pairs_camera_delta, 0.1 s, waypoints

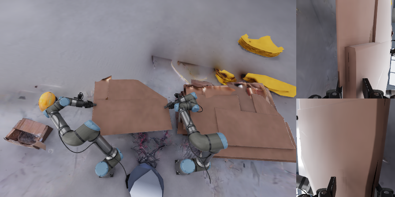R 185 99 1493, -85 40 34, 48 31 82, 52. L -549 72 1489, 87 16 46, 48 -45 -75, 32. Camera 1620, 3 -47 -88

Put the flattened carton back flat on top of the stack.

R: position x=+2 y=-2 z=-3 rotation rx=-0.3 ry=+0.1 rz=+0.8 grip=-1 | L: position x=+4 y=-4 z=-2 rotation rx=+0.3 ry=+0.0 rz=-0.1 grip=-32
